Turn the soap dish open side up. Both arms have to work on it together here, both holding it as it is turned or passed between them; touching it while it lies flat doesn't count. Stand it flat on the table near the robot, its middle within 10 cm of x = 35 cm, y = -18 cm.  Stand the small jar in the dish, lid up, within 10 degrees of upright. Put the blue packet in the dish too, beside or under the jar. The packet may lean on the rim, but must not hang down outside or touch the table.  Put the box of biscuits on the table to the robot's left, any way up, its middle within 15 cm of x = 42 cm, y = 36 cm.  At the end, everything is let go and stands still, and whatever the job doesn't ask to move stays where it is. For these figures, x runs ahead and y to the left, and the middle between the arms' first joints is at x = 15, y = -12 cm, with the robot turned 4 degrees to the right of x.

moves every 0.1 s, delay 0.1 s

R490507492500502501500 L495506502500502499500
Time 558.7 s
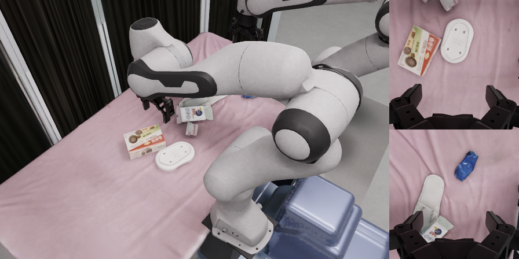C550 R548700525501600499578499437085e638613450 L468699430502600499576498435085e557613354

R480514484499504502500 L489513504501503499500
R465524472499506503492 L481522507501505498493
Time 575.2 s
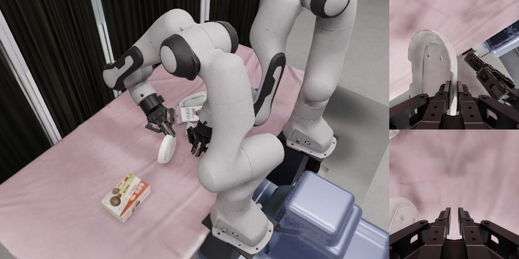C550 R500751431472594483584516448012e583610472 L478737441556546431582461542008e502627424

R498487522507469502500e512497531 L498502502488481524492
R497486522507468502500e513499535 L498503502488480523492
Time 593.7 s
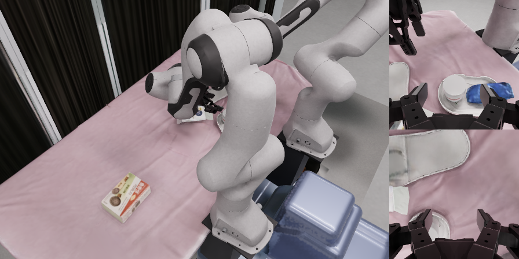C550 R543743516504599487594501534062e644622510 L523736483574560532540500408070e520608397

hold
hold
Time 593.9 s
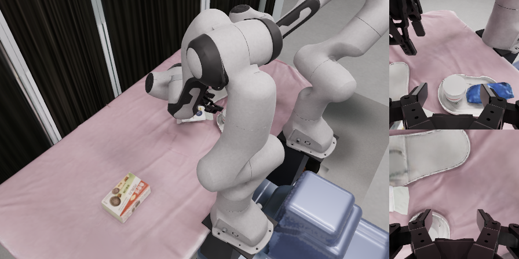C550 R543743516504599487594501534062e644622510 L523736483574560532540500408070e520608397

done
